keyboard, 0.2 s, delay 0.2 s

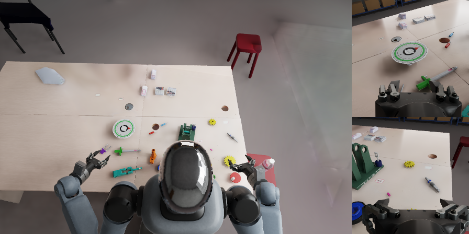R 362 1115 410, -19 59 79, 97 0 24, 103. L -402 1130 435, 27 58 77, 90 14 -42, 63. Camera 1247, 1 85 52, 100 -1 0

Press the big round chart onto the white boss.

L> d10 f6 w11 i2 e2 j7 x36
